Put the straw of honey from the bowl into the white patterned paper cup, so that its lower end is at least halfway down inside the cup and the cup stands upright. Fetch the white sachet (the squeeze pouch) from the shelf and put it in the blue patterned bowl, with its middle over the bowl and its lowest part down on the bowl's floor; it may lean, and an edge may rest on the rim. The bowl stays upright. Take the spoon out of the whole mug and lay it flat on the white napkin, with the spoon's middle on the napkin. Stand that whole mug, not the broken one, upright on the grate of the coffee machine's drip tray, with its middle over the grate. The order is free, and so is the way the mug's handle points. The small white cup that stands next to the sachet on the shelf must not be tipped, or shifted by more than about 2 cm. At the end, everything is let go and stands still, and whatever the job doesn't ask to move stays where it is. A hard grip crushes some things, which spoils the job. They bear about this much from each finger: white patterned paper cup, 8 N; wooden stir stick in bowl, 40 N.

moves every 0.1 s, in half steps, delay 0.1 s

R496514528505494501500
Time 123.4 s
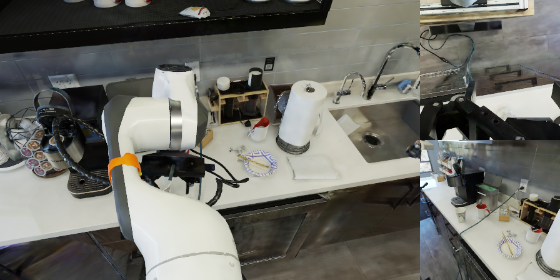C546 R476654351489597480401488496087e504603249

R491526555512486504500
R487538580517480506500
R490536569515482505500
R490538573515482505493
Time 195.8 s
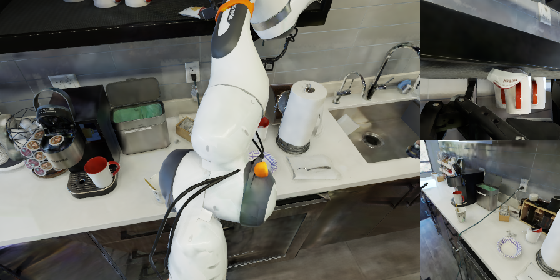C546 R501580466434544562431497428087e506602323

R445506556509500499500
R455506553509500499500
R465506551508502498500
R472504547506502499500
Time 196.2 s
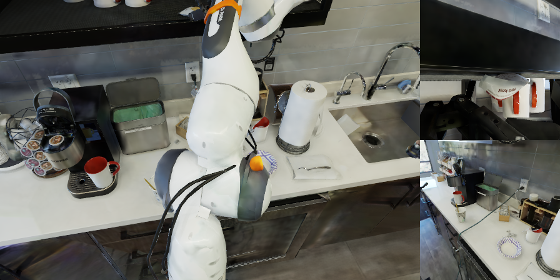C546 R494583471433542561432497427087e505603325

R474500546506502499500
R481496542506502499500
R483494538506504499500
R489490532506504499500
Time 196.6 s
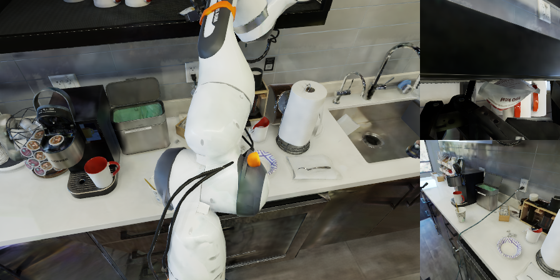C546 R491584473433543561432497427087e504604327

R491490528507504500500
R492490526505504501460
R494490525504504500460
R493492523504504500460
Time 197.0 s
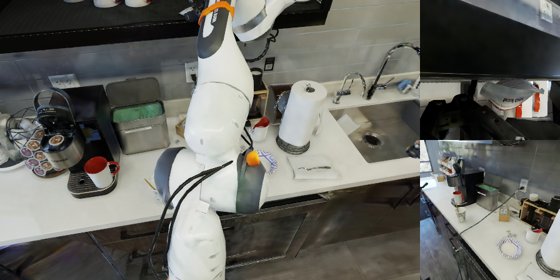C546 R491584474433542561432498427079e504605328

R493494520504502500460
R495496515503502501460
R498498508500502500460
R500498504500500500460
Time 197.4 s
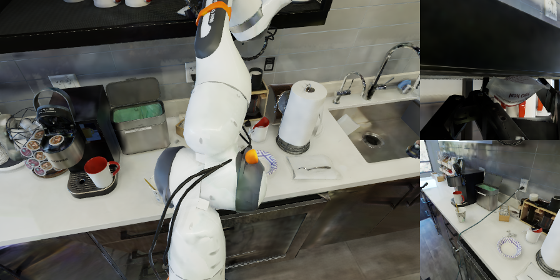C546 R490584477434541563431500428058e504606330

R502498499500500500460
hold
R502498496
R502498496
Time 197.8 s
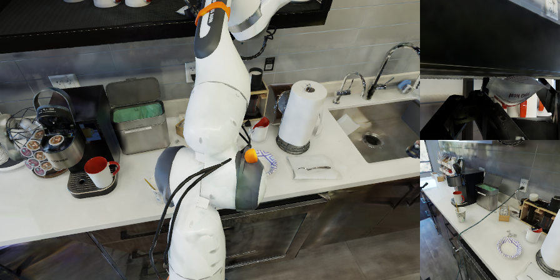C546 R489583478434541563431500428058e504606330

R502500496
R512478488
R517456482
R537440461
R552436443
R543458451
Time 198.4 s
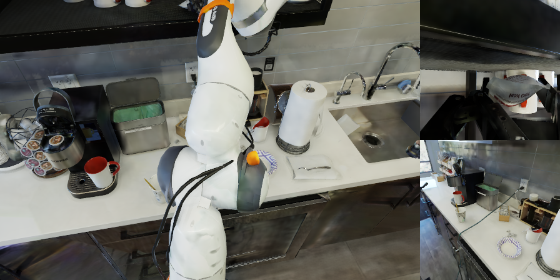C546 R493577475435540565430500429058e505606330

R524480467
R505496481
R493504488
R492506491
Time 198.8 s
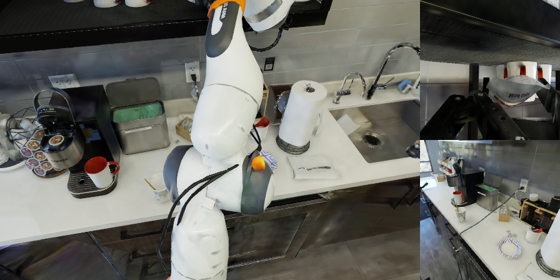C546 R498572471435540565429501429058e507606330

R492506491
R496504493
R498502497
hold
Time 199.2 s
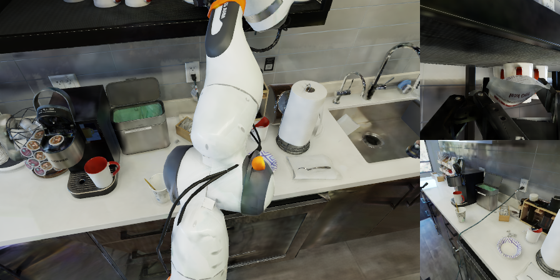C546 R497573470434541563431500428058e507606330

hold
hold
hold
hold
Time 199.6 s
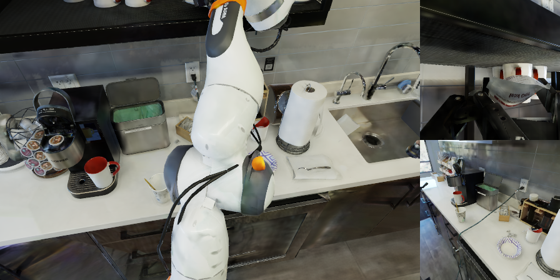C546 R497573470434541563431500428058e508606330

hold
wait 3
R521502476
R539504453
R554506430
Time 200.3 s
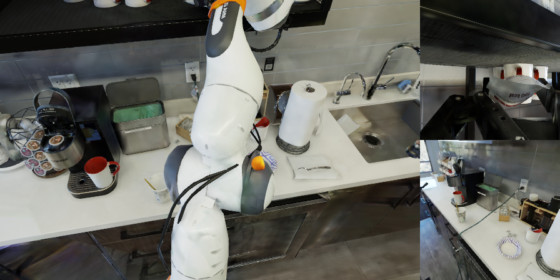C546 R498573470434541563430500428058e508606330

R546506428
R547508418
R547512411
R551518406
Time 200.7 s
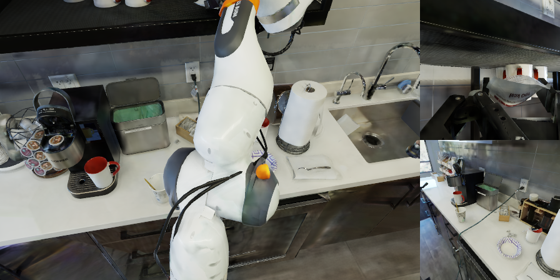C546 R506572463435541564429499430058e508603323

R539518421
R538532423
R537548426501496497490
R542560423
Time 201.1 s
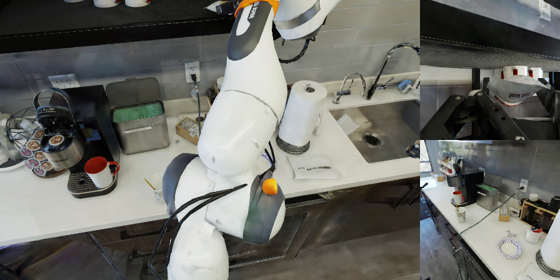C546 R515573454435541564429498430058e509599315

R531554435
R524570446499500494490
R516586457498502492490
R517606466497504490490
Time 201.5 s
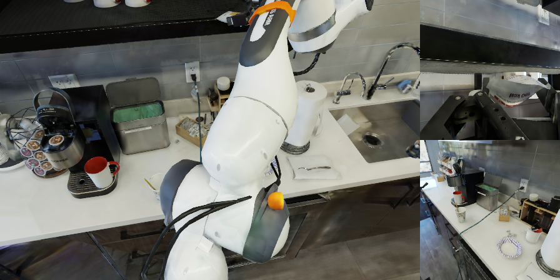C546 R522579447436541565428497430058e509597309

R511588475498502492490
R507592480499504491490
R507596484498504489490
R508608486497506488490
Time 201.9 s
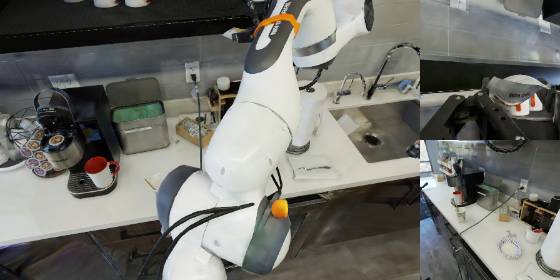C546 R526590446437543565427495432058e508596304

R501590486498504489490
R497592488500504488490
R499596487499504487490
R501606486499506487490
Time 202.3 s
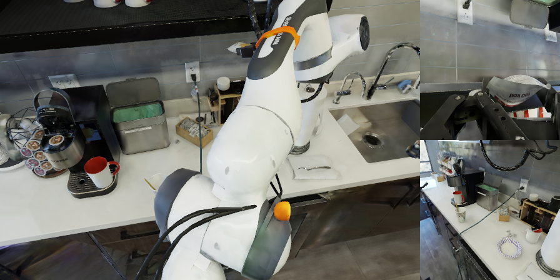C546 R530601446440545566424495435058e508595302

R495590484499504487490
R495592484497504488490
R495596484496504486490
R498606485496504486490
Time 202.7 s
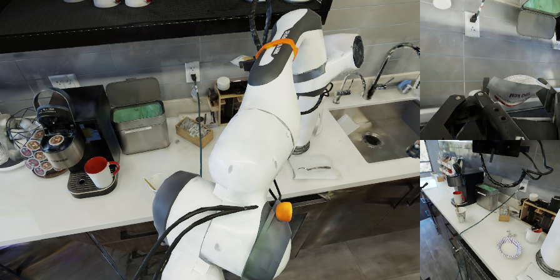C546 R533613447443547567422494438058e507595301

R492588484498502485490
R494592483498502485490
R497596483498502485490
R500606484498504485490
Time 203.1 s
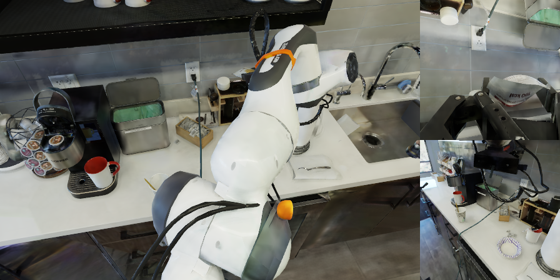C546 R536625447446550568419494441058e507595301

R492588484499502487490
R493590485497502488490
R496592489497502488490
R499602491497504488490
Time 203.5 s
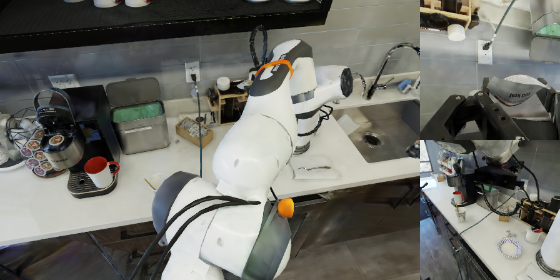C546 R539636447450553569417494444058e507595301

R496586493499502487490
R495590496499502487490
R496594498500502488490
R499604498498502489490
